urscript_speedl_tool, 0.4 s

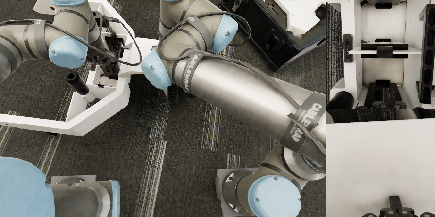R 33 607 375, 0 100 0, 99 0 -12, 0. L -218 640 383, 0 100 0, 99 0 -12, 0. Camera 945, 2 95 32, 100 -2 0

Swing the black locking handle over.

speedl(in_tool([0.000, 0.000, 0.000, 0.00, 0.00, 0.00]), a=5) # right
rq_move(255) # right
speedl(in_tool([0.053, 0.012, -0.005, 0.00, 0.00, 0.00]), a=5) # left
rq_move(255) # left
